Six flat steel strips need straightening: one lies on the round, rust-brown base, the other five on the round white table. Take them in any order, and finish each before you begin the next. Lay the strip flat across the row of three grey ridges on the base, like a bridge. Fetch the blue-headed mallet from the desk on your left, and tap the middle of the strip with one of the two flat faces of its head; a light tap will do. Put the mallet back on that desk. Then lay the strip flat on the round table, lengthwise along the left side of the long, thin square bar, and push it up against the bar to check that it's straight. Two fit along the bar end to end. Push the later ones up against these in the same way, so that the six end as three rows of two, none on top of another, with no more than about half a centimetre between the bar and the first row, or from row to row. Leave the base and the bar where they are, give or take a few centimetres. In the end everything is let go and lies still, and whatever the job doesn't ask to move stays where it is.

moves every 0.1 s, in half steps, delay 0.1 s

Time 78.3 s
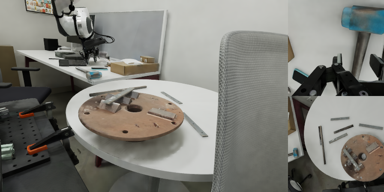C520 R410551537508595531431528434048e413452405

hold
R494518504500502500500
R485540512500506500500
R480564516500508500500
R479576518501510498500
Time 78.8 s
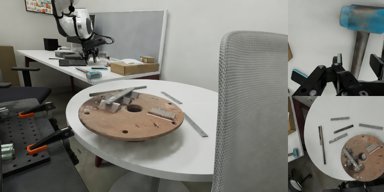C520 R409554537507595531430527434048e413454406

R483574520501510498500
R491564520503510499500
R497548520504508499500
R503538518505508497500
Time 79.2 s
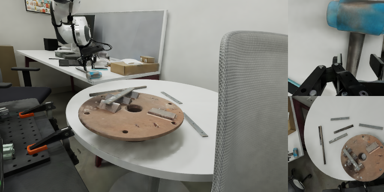C520 R406565538507595529429525434048e410461409

R505522516505508497500
R506518515505508497500
R504516514505506497500
R504518512505506497500
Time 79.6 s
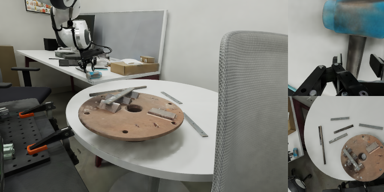C520 R406569539508595529429525434048e409466410

R503514509505506497500
R503514509505506497500
R503514509505506497500
R503512509505506497500
